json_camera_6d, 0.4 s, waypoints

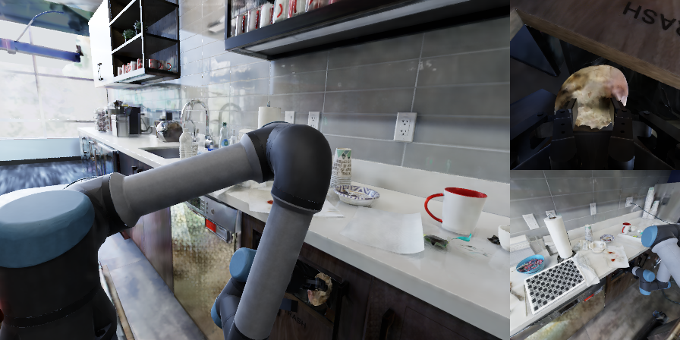R 182 346 741, 73 43 52, -66 24 71, 38. Camera 287, 4 -98 -22
{"arm": {"position": [0.182, 0.346, 0.741], "rotation": [-0.183, 0.867, -0.463, -0.657, 0.243, 0.714], "gripper": 0.038}}

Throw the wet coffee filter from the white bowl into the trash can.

{"arm": {"position": [0.207, 0.361, 0.762], "rotation": [-0.167, 0.877, -0.451, -0.648, 0.247, 0.721], "gripper": 0.000}}
